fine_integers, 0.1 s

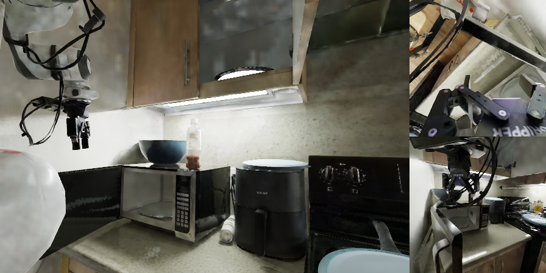R 411 406 355, 11 -6 -99, 76 65 5, 87. Camera -30 -286 359, 90 43 7, 43 -90 1
41110,40584,35545,12650,27363,-58,8739

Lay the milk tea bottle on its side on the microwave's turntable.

46917,35437,37368,8108,27082,-746,8798
